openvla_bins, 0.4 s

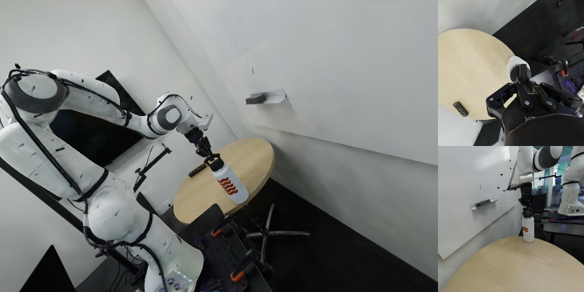R -35 53 984, 54 76 35, -15 50 -85, 17. Camera 654, -54 -76 -36

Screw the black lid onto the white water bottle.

128 128 128 190 214 169 0
